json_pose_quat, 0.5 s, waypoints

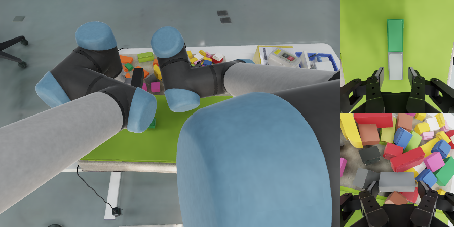R 620 -45 45, 38 -20 -90, 25 -92 31, 68. L 473 158 66, 0 1 -100, -100 4 0, 44. Camera 86 -6 625, 57 2 -82, 0 -100 -3
{"right": {"position": [0.620, -0.045, 0.045], "rotation": [0.130, 0.964, 0.152, 0.177], "gripper": 0.068}, "left": {"position": [0.473, 0.158, 0.066], "rotation": [0.003, -0.692, 0.722, 0.001], "gripper": 0.044}}

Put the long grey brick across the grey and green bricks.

{"right": {"position": [0.621, -0.046, 0.044], "rotation": [0.133, 0.963, 0.158, 0.175], "gripper": 0.028}, "left": {"position": [0.472, 0.158, 0.066], "rotation": [0.002, -0.690, 0.724, 0.004]}}
